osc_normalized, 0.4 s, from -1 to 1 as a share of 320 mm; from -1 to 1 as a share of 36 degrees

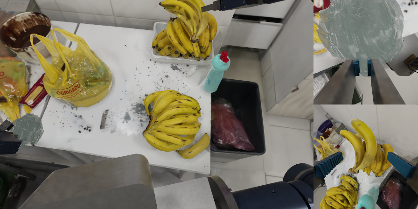R 614 -367 309, 57 49 -65, 36 -87 -34, 92. L 374 382 73, 22 -21 -95, -64 -77 2, 10. Camera 54 -53 818, 43 -9 -90, -20 -98 0

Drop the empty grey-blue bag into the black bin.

[0.000, 0.000, 0.000, 0.000, 0.000, 0.000, -1.00, 0.013, -0.199, 0.213, -0.165, -0.103, -0.305, 1.00]
